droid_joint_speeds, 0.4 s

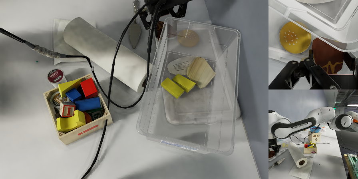R joints 14 62 15 -45 -27 113 -72, 791 250 41, 19 -14 -97, -96 -21 -15, 58. Camera 659 -220 570, 4 46 -89, 100 -8 0

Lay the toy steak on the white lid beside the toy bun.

[0.01, 0.04, -0.01, 0.05, -0.01, -0.03, -0.01, 0.17]
